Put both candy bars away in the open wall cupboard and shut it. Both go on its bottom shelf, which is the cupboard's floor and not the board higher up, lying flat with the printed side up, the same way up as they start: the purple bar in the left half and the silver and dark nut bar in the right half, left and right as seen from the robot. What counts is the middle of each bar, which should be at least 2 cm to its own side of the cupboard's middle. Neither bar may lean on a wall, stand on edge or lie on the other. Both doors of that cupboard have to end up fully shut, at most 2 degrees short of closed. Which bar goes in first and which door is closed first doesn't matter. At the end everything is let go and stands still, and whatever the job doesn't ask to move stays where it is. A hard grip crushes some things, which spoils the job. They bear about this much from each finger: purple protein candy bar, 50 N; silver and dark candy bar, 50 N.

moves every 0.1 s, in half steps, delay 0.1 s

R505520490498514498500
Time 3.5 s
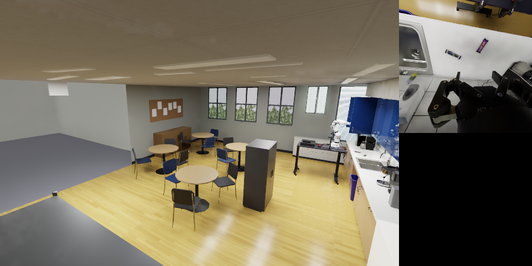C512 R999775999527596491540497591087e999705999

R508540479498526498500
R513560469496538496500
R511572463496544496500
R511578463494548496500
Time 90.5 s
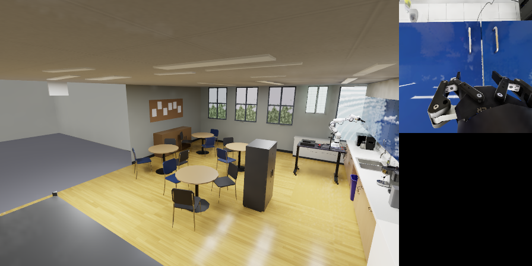C512 R999685999576542450555500584088e999711999

hold
hold
hold
hold
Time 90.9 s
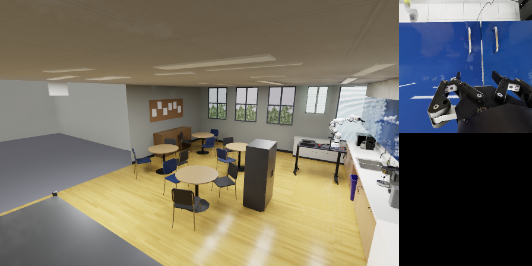C512 R999685999576542450555500584088e999711999

hold
hold
hold
hold
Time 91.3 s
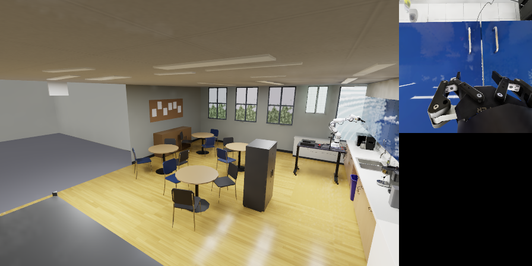C512 R999685999576542450555500584088e999711999

done
